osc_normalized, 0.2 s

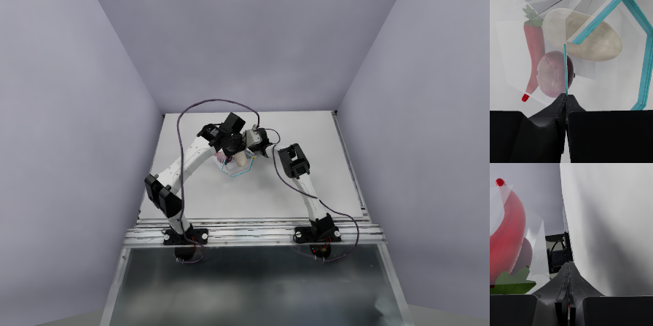R 419 82 32, -16 98 -15, -1 -15 -99, 0. L 319 74 237, 40 -27 -87, -88 -39 -28, 1. Camera -152 13 951, 50 1 -87, -1 -100 -2

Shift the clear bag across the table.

[-0.005, -0.002, -0.001, 0.000, 0.005, -0.013, 1.00, 0.028, 0.010, 0.027, -0.009, 0.029, 0.000, 1.00]
